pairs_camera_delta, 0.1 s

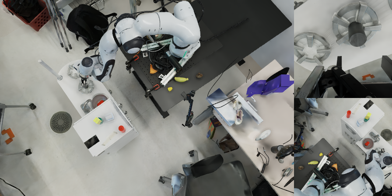R -496 -141 1673, -34 25 91, 13 97 -22, 68. Camera 2027, -1 -21 -98

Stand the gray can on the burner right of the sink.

done
